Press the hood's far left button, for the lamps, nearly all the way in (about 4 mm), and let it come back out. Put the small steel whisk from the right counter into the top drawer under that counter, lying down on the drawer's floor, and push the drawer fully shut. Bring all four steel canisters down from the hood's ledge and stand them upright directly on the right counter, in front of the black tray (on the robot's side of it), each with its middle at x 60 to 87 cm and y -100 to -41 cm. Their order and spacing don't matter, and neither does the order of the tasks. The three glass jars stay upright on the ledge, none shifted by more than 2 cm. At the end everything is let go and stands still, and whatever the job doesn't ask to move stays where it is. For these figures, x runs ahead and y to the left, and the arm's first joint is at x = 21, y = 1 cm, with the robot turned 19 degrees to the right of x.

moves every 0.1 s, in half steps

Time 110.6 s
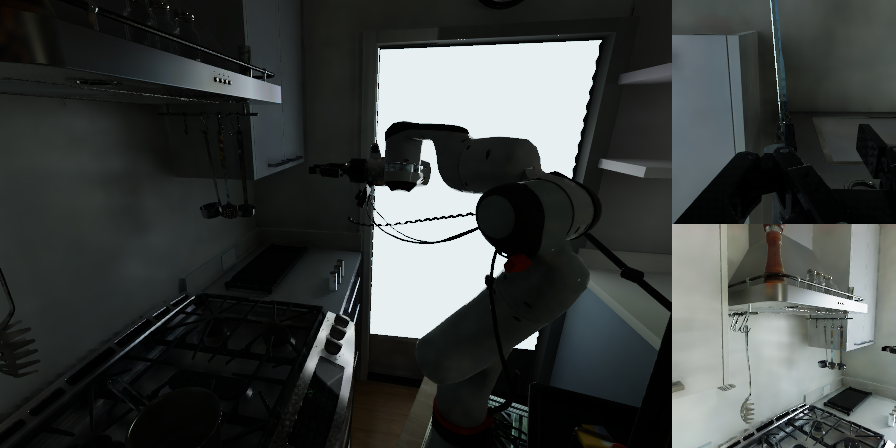C517 R475533504402499520480500402049e581538380

R482402448498512499500
R480402446499516497500
R481404445499516497500
R482402448498516499500
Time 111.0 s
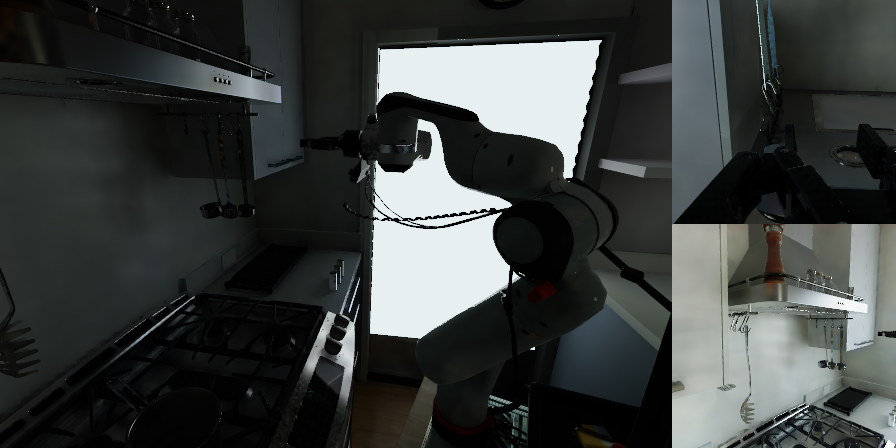C517 R471513492404499530470500404049e582541371

R482402448498518499500
R480402449498518499500
R482402448498518499500
R480402449500518500500
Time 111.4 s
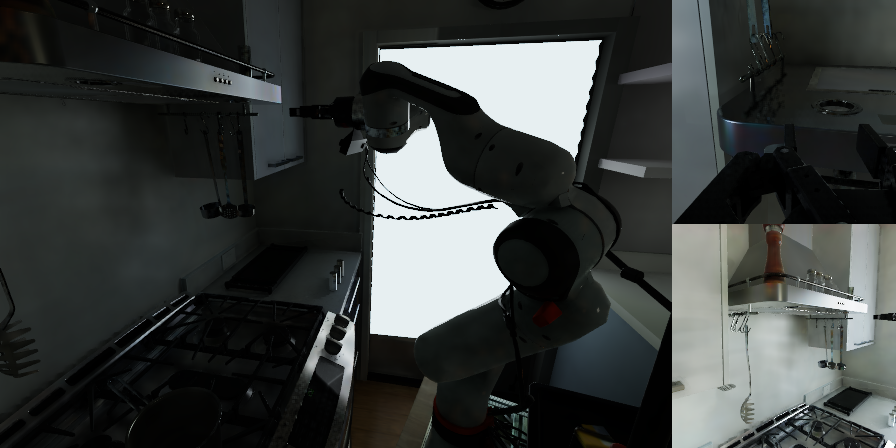C517 R467493480409499541459500409049e578543365

R483400449501518498500
R479400448498518499500
R479400451498520499500
R459404471498518499500
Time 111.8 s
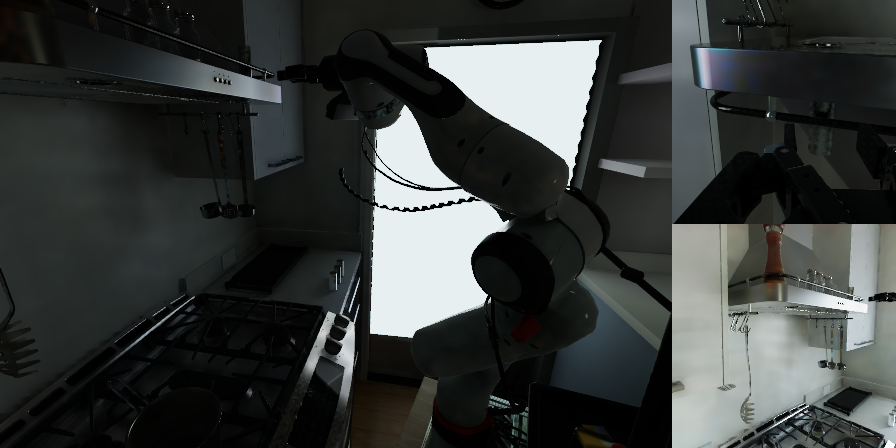C517 R462472469414499552448501414049e569544361

R441408488498516499500
R444438514498508499500
R460466522
R476486515
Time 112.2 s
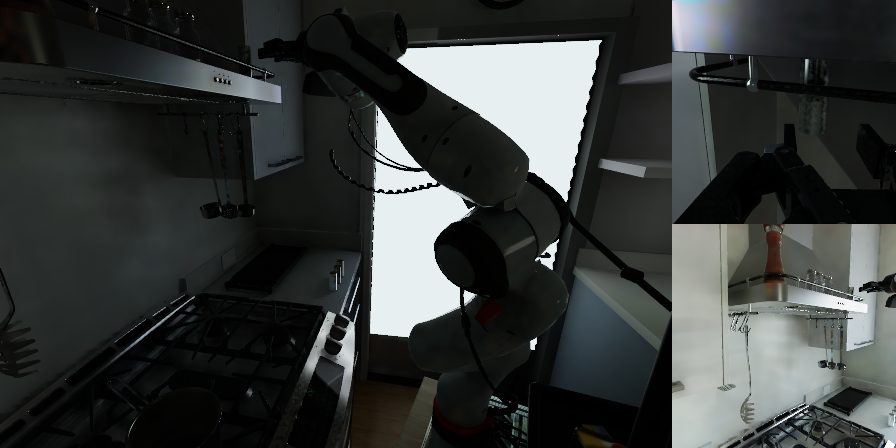C517 R453462470417501556444500417049e559542367

R481484511
R484486511
R485490512
R487490508
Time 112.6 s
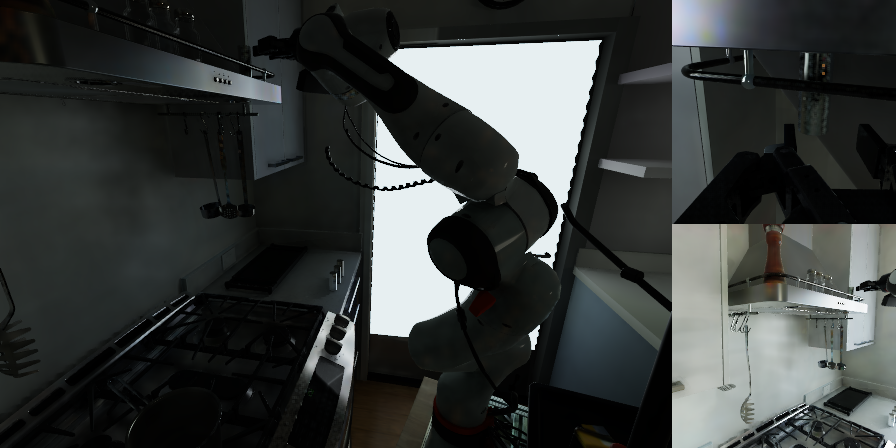C517 R449461472417500556444501417049e557541371

R488490507
R489490510
R489490510
R494492506
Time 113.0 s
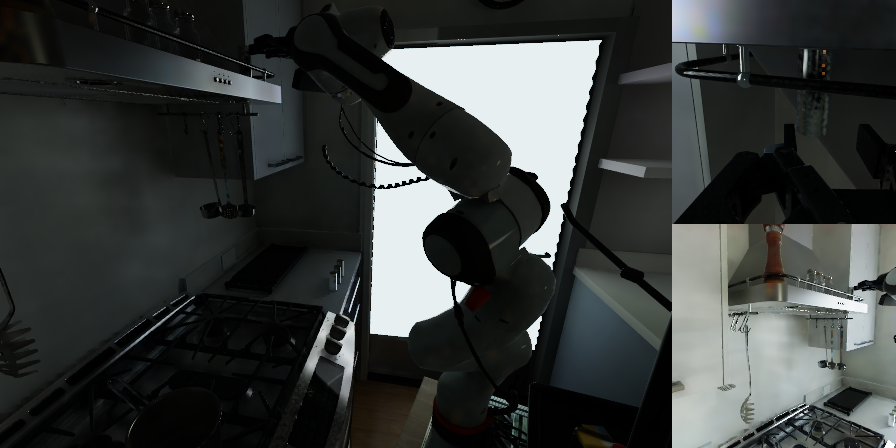C517 R447460473417500556444501417049e556540373

R498494503
R502494501
R502496501
R501496503
R501496503
R501496503
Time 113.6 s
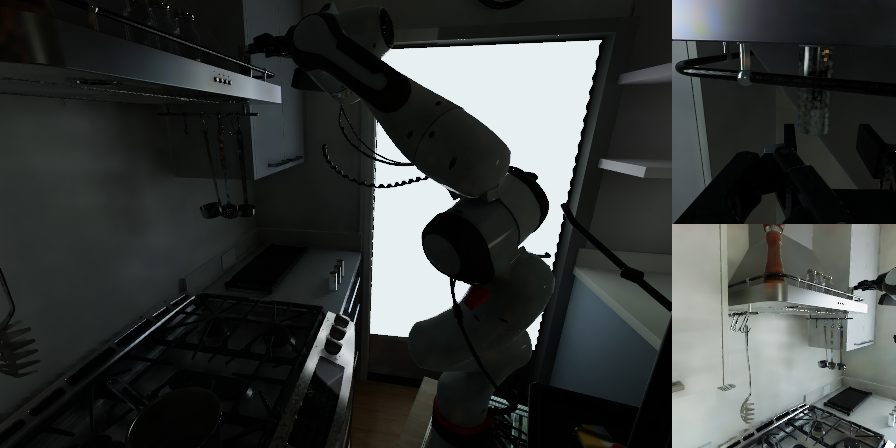C517 R447459473417500556444500417049e556540373

hold
hold
hold
R479500515
R458500532
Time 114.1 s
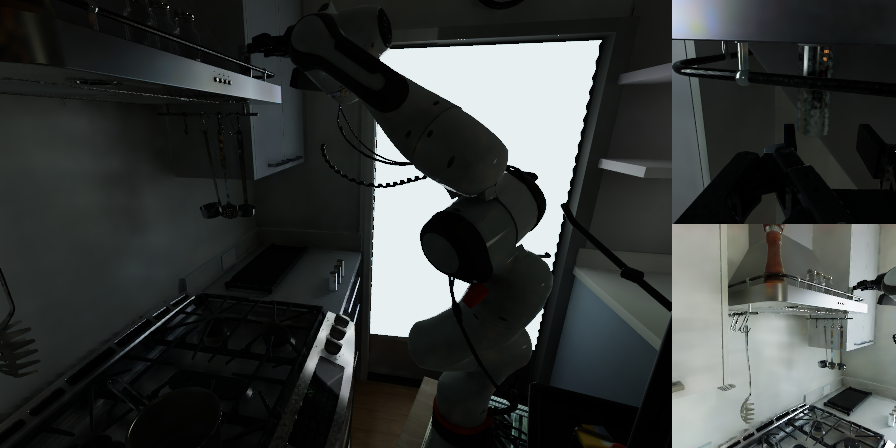C517 R445460475417500556444500417049e555539376

R447500542
R452496538
R463496521
R470496516
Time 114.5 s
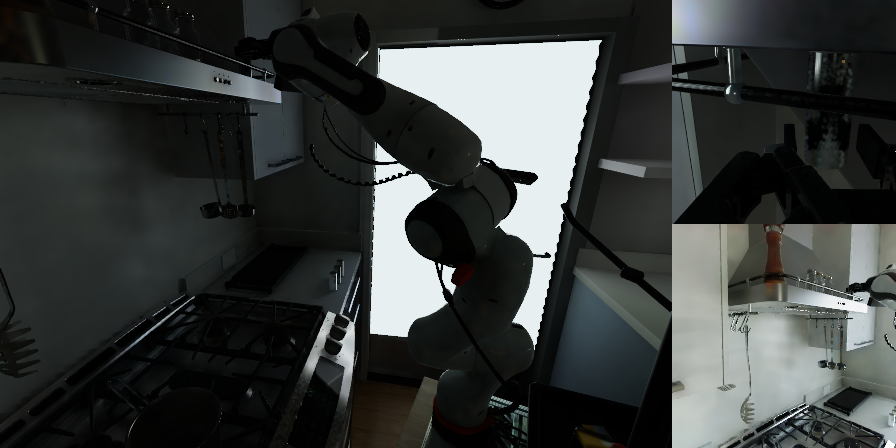C517 R436460482417500556444500417049e550538385

R487498508500500500460
R494498501500500500460
R499500497500500500460
R499502497500500500465
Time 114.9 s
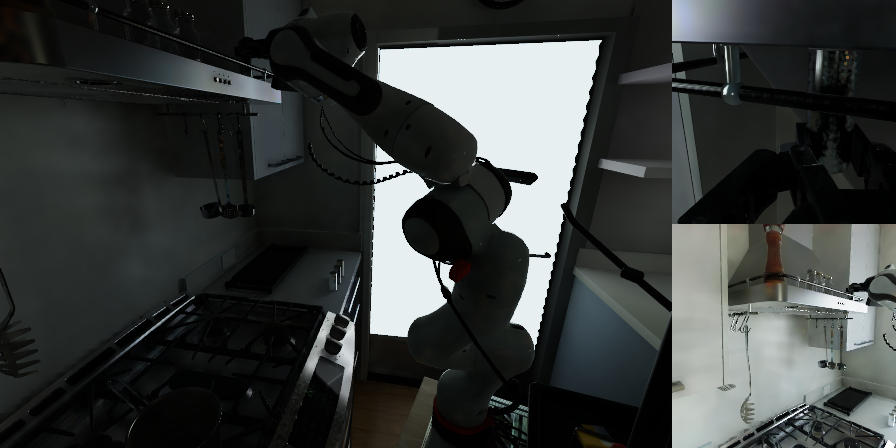C517 R434459482417500556444500417032e549538387

R500504500500500500469
R500504500500500500469
R501504498500500500469
hold
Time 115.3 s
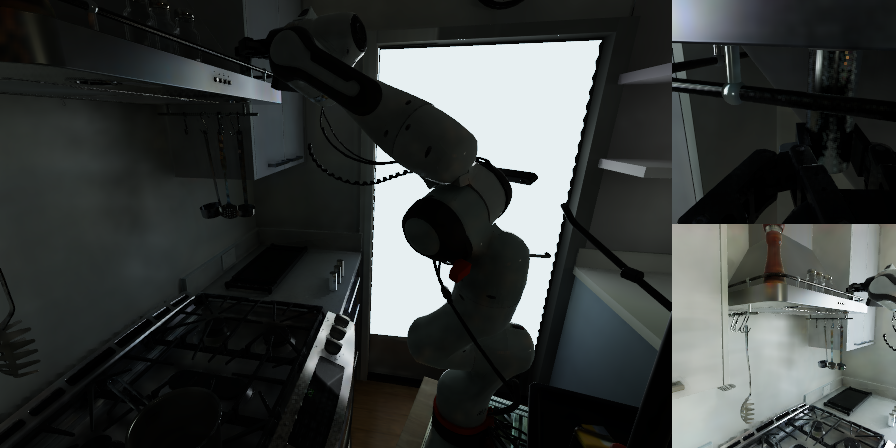C517 R435459482417500556444500417032e549538387

hold
hold
R497504501
R497488501
R497474501
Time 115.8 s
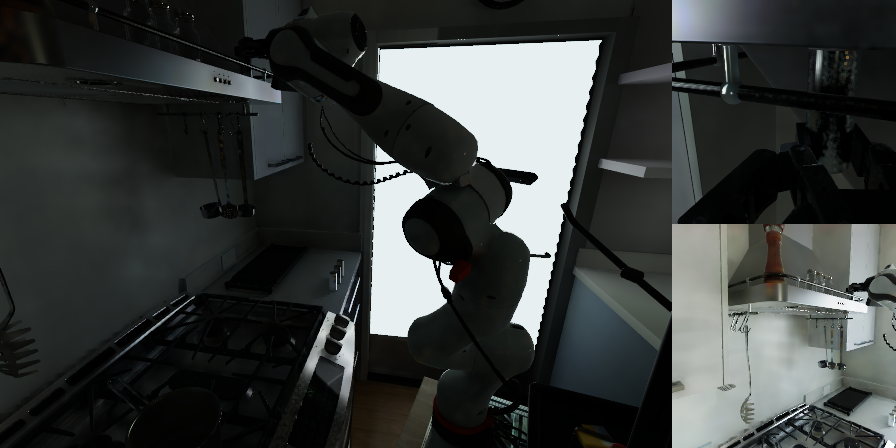C517 R434458482417500556444500417032e549538388

R499442502
R503420502
R503442502
R503476502
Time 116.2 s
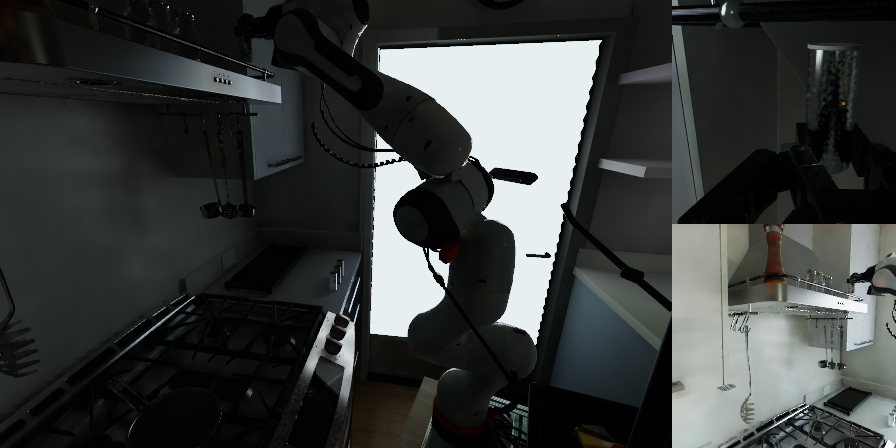C517 R435448483417501556444500417032e547537398

R495500497
R498496496
R504494500
R503494502
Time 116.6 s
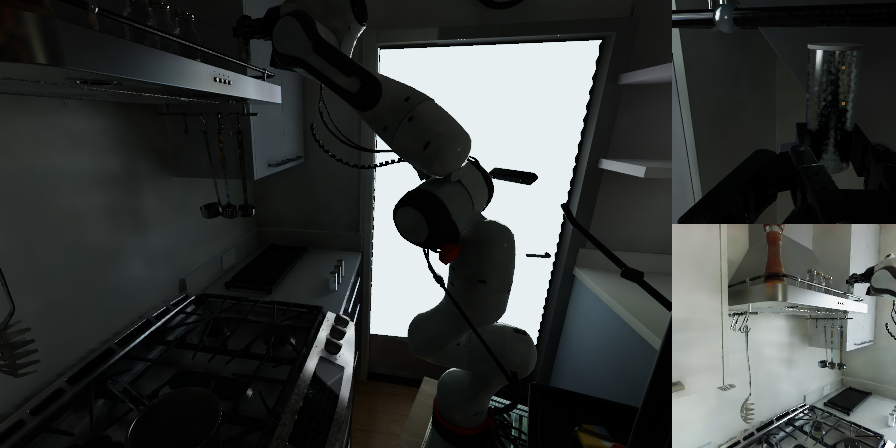C517 R434448482417500556444500417032e547537397

R501496498
hold
hold
hold
R529492500
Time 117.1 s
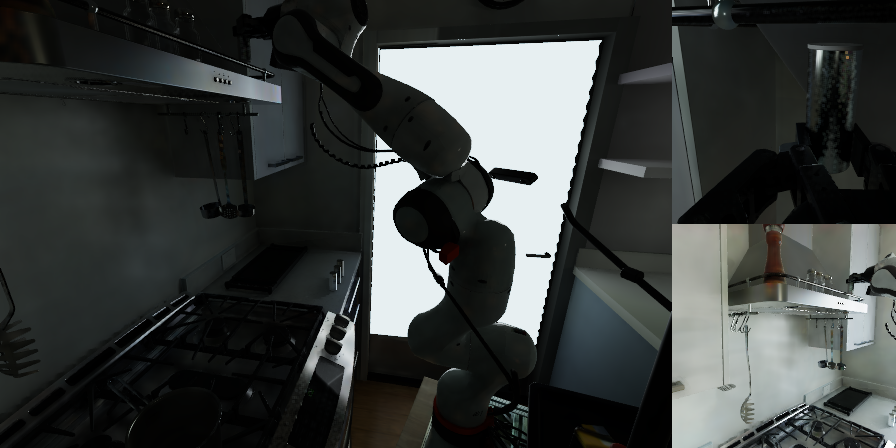C517 R435447482417500556444500417032e548537397

R555486500
R574492500
R570504502
R559508507
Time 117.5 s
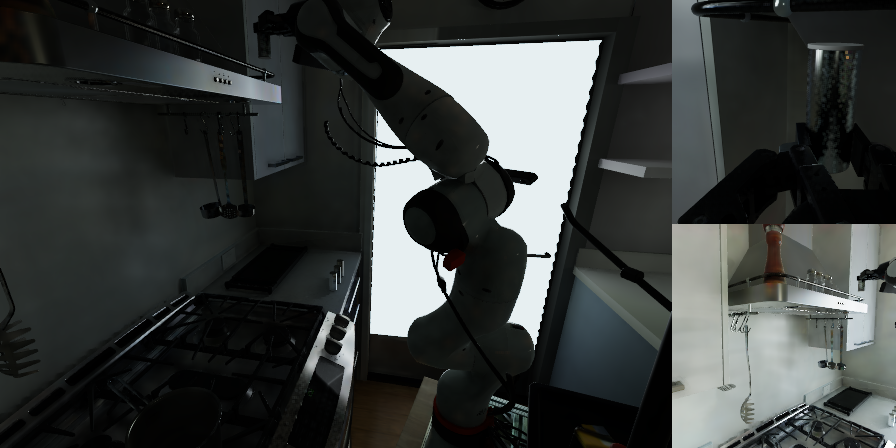C517 R449446484417500556444500417032e552537391

R553522513
R550538518
R552544519500496500490
R535552516500490500490
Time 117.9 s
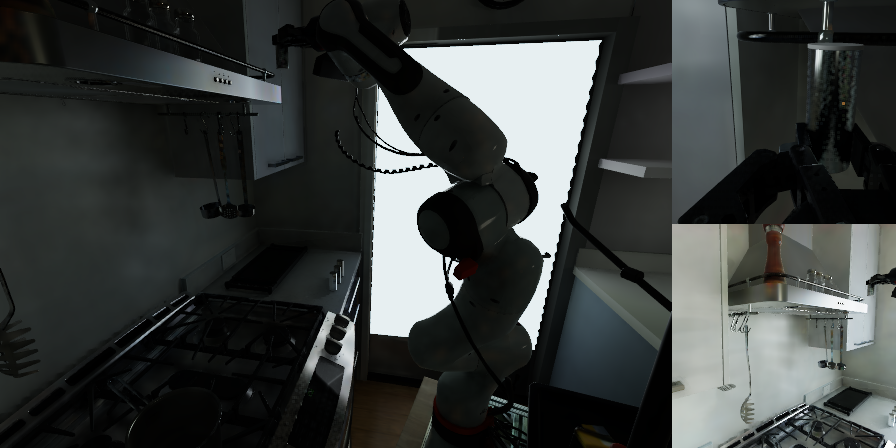C517 R458453488416500555445500416032e557537384

R521562519500486500490
R515566521500486500490
R514562519501488503490
R514562516501488503490
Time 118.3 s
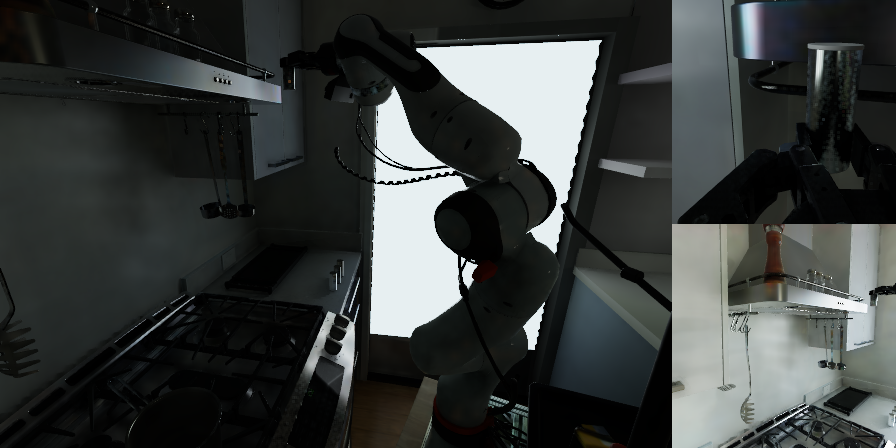C517 R461466492412500547453500412032e564537382

R512564518502490501490
R513562520502490501490
R512562518500488500490
R512564518500488500490
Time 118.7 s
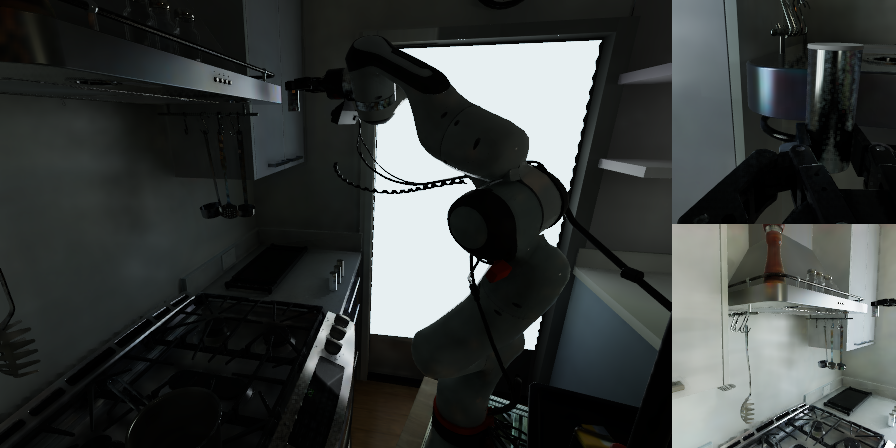C517 R463479498408501540460500408032e568537381

R512562518500488500490
R512562515501488503490
R512562518501488503490
R514562519501490503490
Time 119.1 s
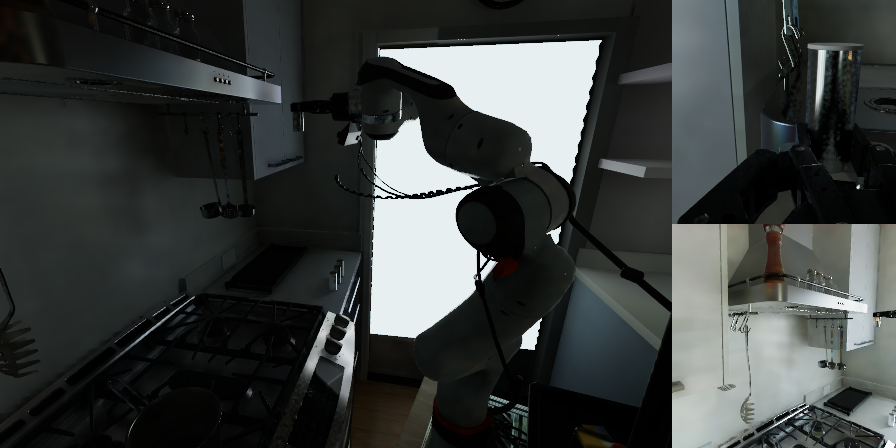C517 R465493502406500533467500406032e572536383

R512560518500488500490
R510560518500488500490
R512560522501488503490
R512562522501490503490
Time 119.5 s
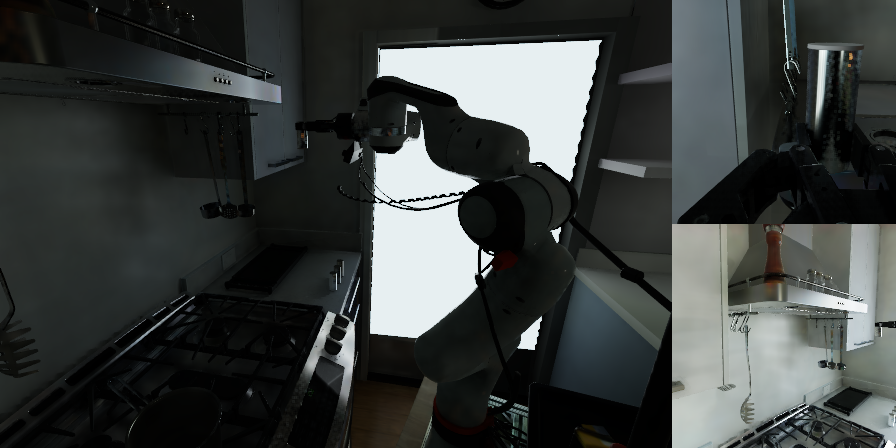C517 R467506507403500526474500403032e574536385

R510560518500490500490
R511558519500492500490
R510558521501494503490
R510562521
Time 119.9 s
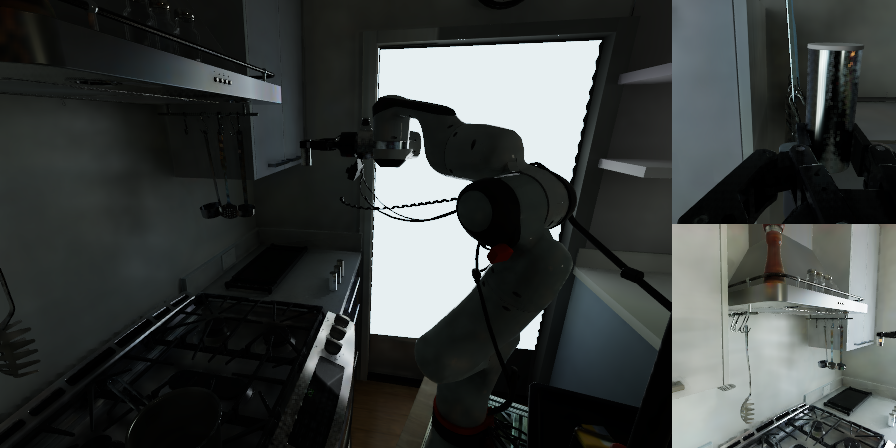C517 R469519511402501522478500402032e574535388

R510560521
R510558521
R510558521
R510562521
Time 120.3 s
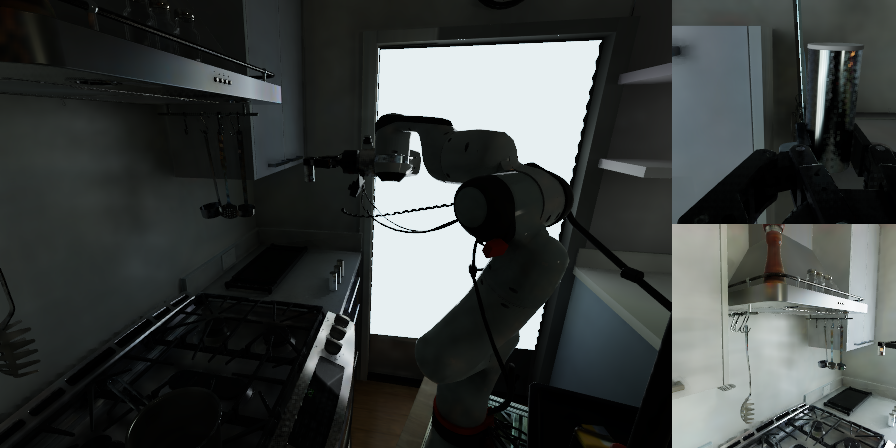C517 R471533516402501522479500402032e574535391

R510560521
R510558521
R512558522
R512560522
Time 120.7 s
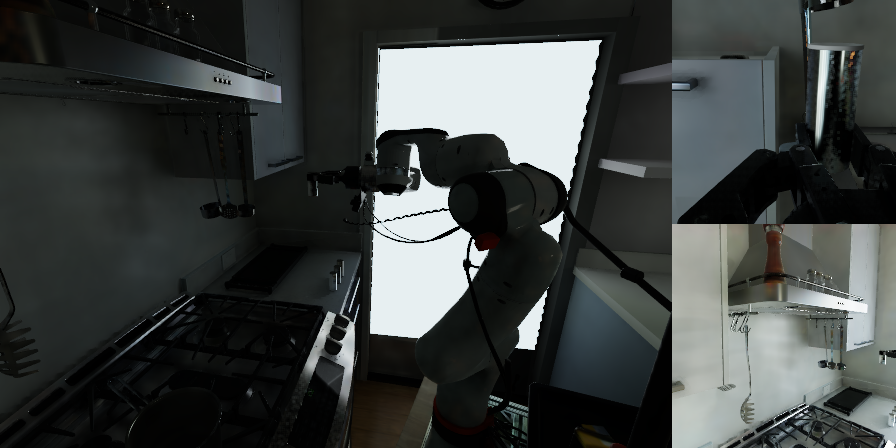C517 R473546521402501521479500402032e573535395

R510560521
R509560523
R509558523
R509558523
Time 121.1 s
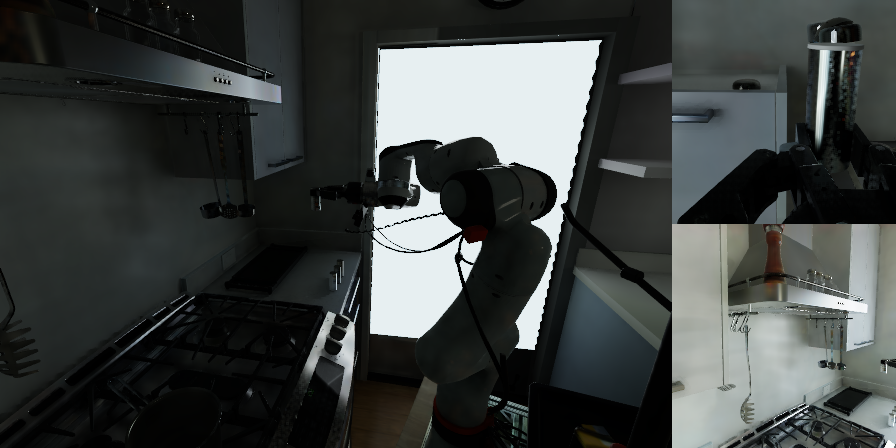C517 R475559526402501521479500402032e571534400

R509558523
R511558524
R512558522
R512558522
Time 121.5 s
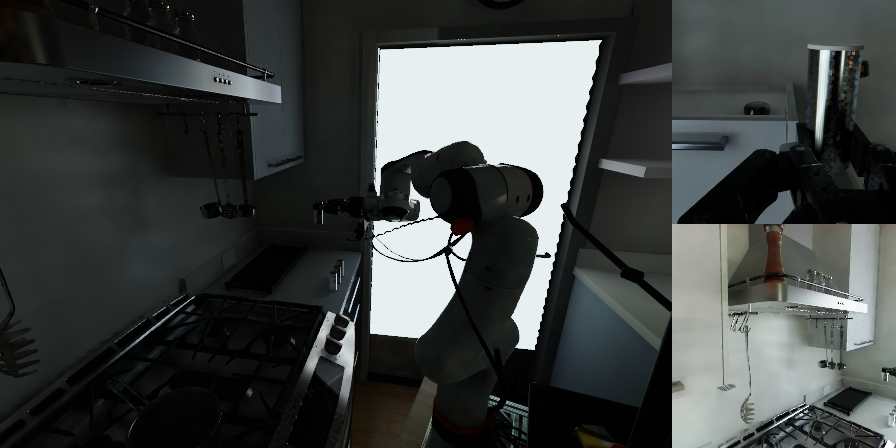C517 R477573531402501521479500402032e568535407

R511560524
R511558524
R511558524
R511558524
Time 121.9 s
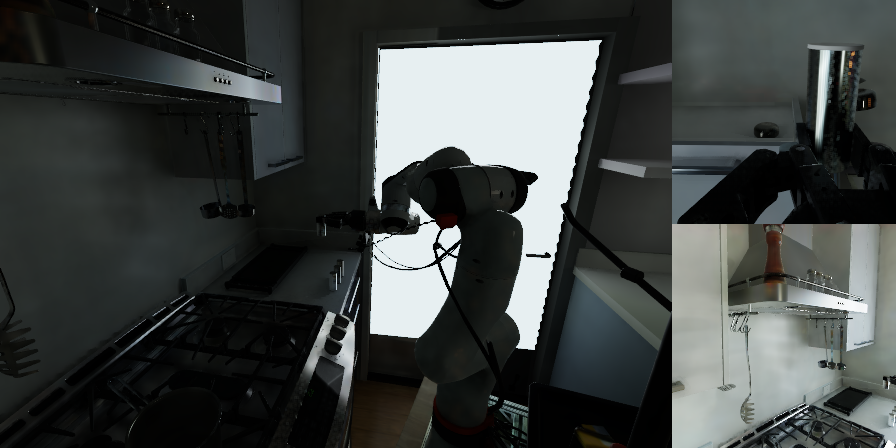C517 R479586535402501521479500402032e565536415

R511556524
R510558525
R510558525
R510556525
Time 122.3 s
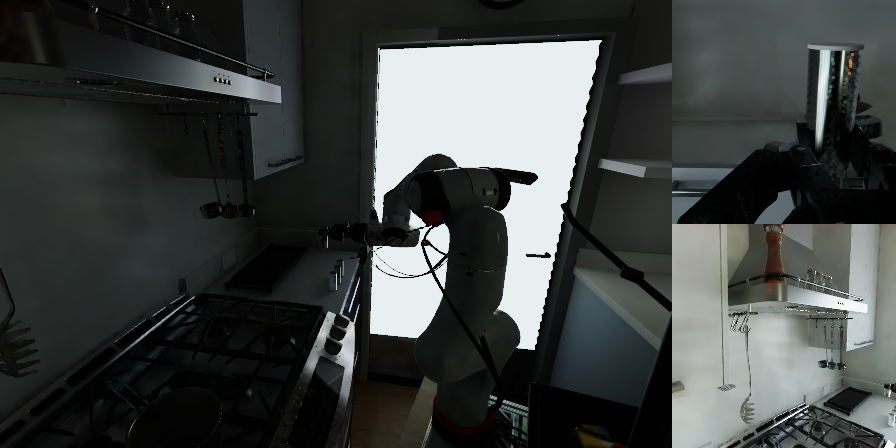C517 R480599540402501521479500402032e561538424

R510558525
R510558525
R510558525
R510558525
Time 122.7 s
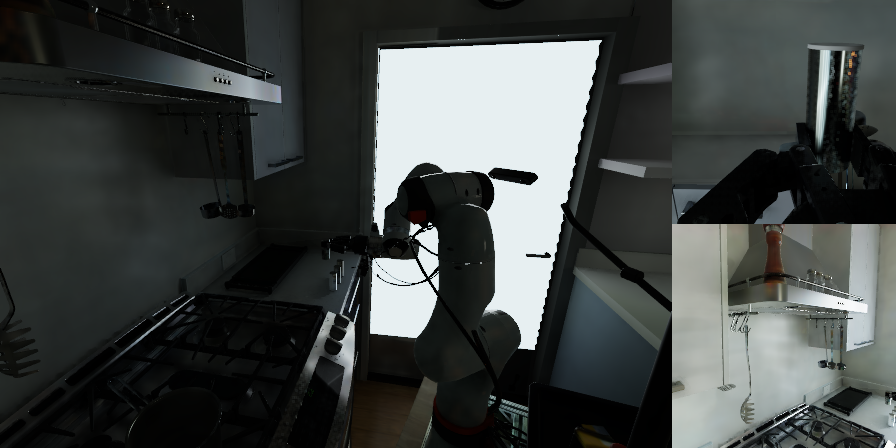C517 R482613545402501521479500402032e558542434

R511556526
R510556525
R510558525
R510558525
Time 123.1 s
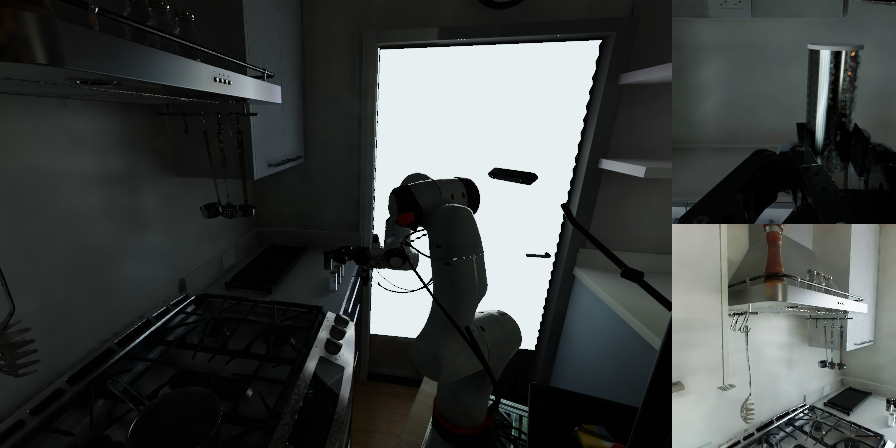C517 R484626549402501521479500402032e554548444

R511558524
R509558520
R505562518
R505560515
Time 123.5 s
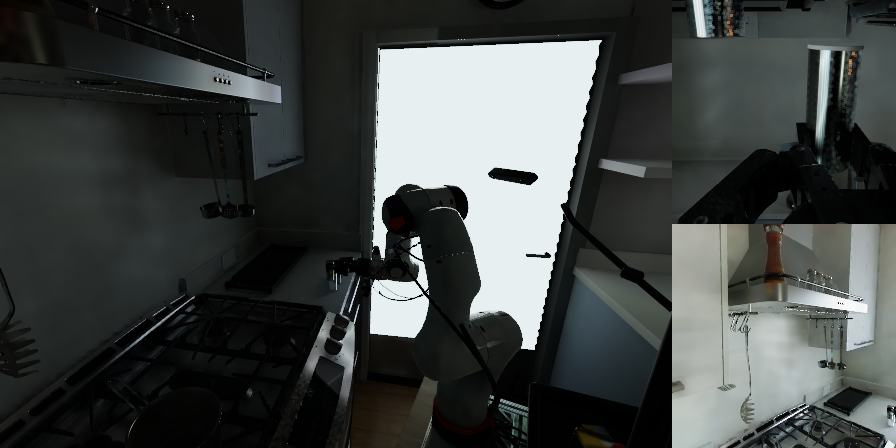C517 R486640553402501521479500402032e552555453

R504560512
R503552509
R503544507
R501534506
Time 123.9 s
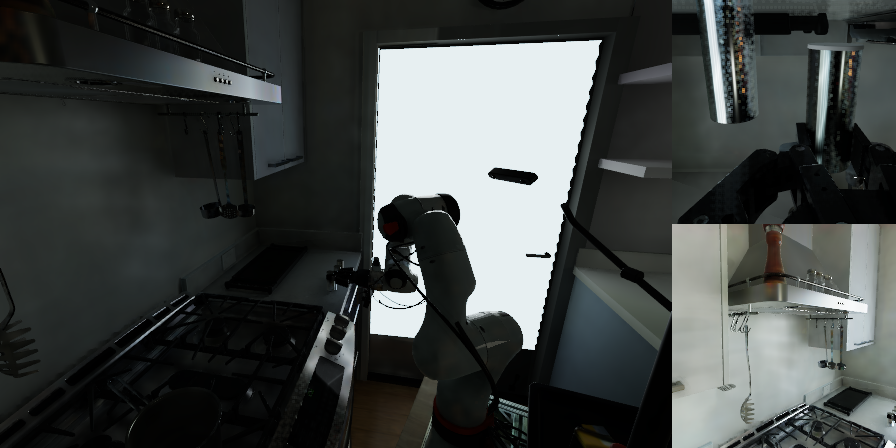C517 R486651554402501521479500402032e550562459

R501518506
R500514504
R501514503
R502516501
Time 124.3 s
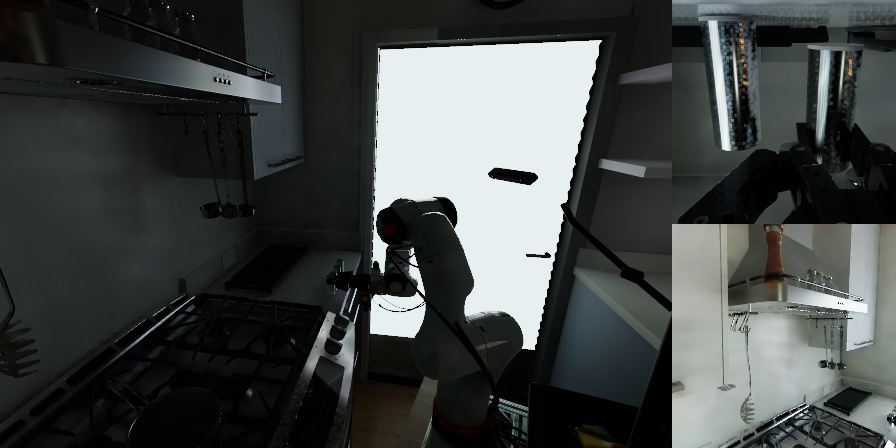C517 R486656554402501521479500402032e550564461

R503512502
R502508504
R501504503
R499506502
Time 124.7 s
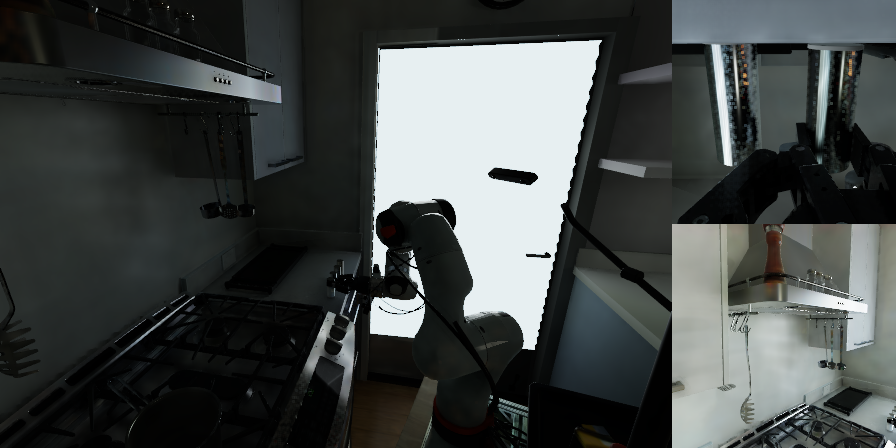C517 R486658554402500521479500402032e550566463

R501508503e488512504
R502508504e487512506
R501504503
R499506502
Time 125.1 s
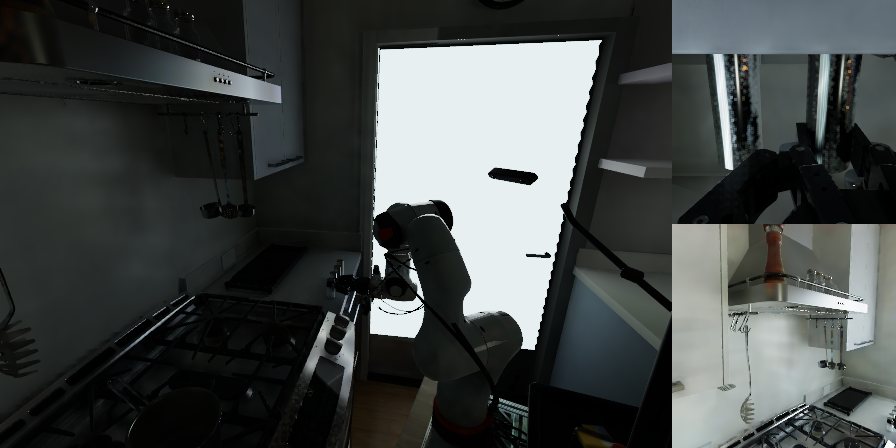C517 R486659554402499521479500402032e548567463

R502506501
R502506501
R502504501
R502504501
R502504501
R502504501
R502504501498498499519
R502504501498498499519
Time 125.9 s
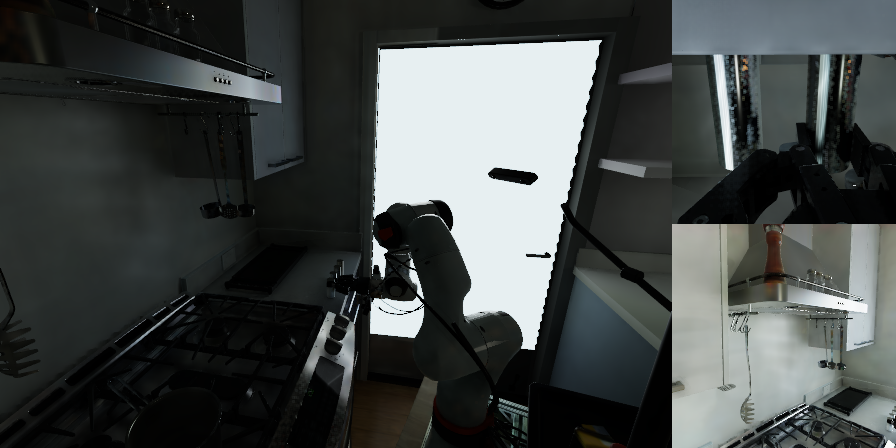C517 R486659555402500520480500402036e548567463

R500504500501500498519
R499496502502500501511
R498494499
hold
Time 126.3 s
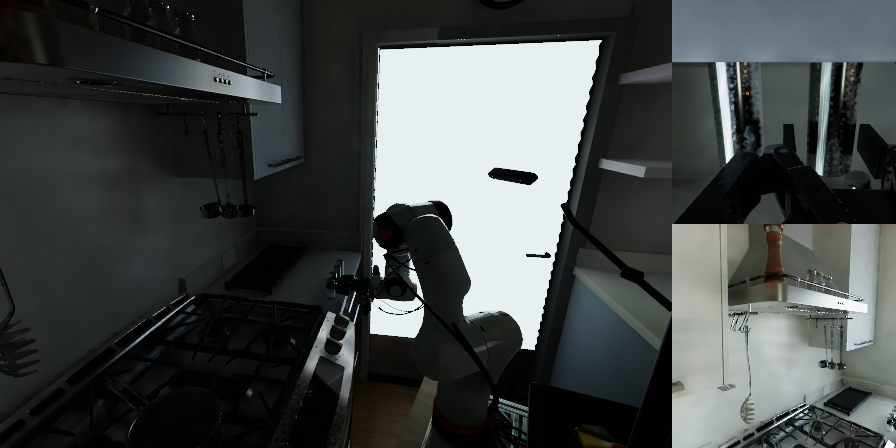C517 R486660555402500520480500402050e548567463

hold
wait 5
R527470496
R554440490
R565414487
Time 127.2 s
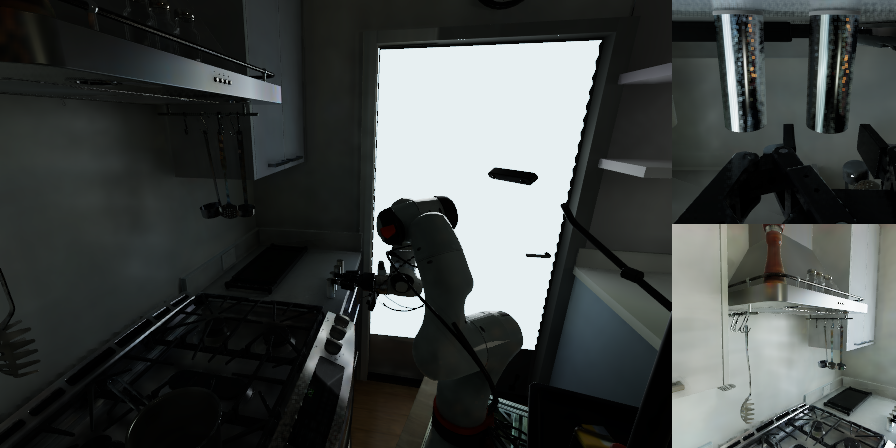C517 R493651554402499520480500402050e551563460

R555414485
R536422488
R538420489
R525450495
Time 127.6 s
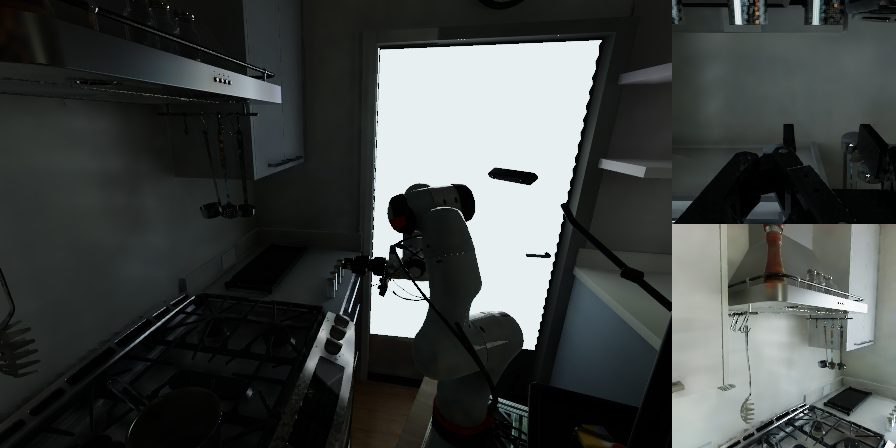C517 R502634552402499520480500402050e556554452

R507486497
R493516500
R495510504
R501496506
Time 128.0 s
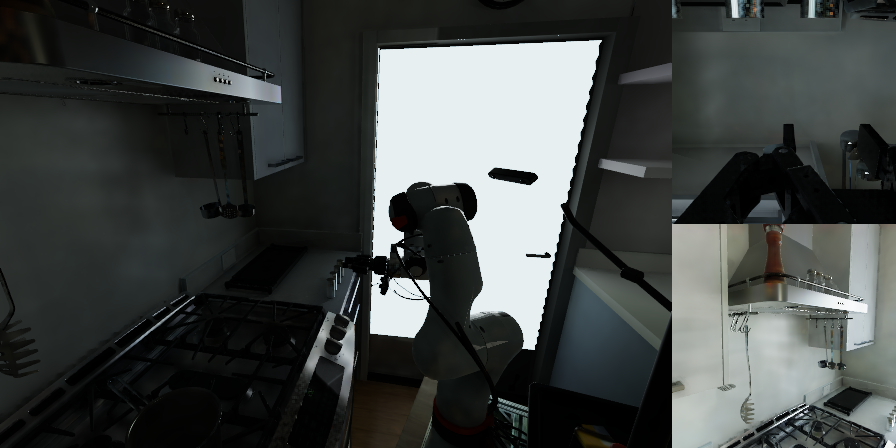C517 R502634551402500520480500402050e557553451

R501496503
hold
hold
hold
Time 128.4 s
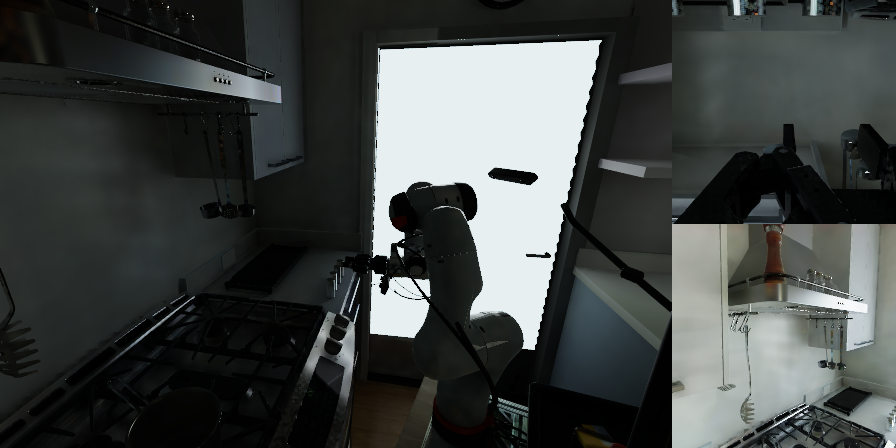C517 R502634551402500520480500402050e557553451

hold
hold
hold
hold
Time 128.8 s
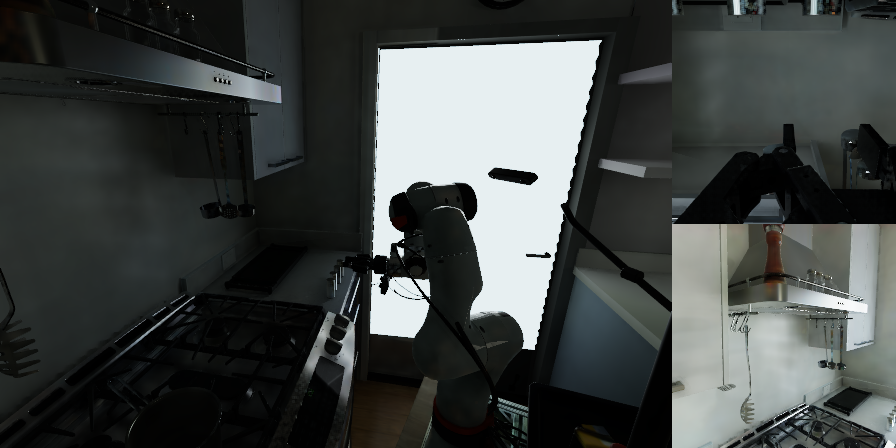C517 R502634551402500520480500402050e557553451

hold
hold
hold
hold
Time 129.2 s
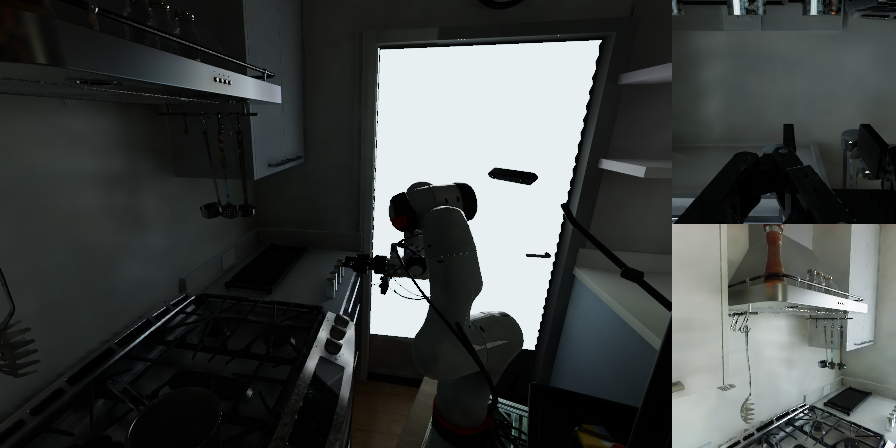C517 R502634551402500520480500402050e557553451

done
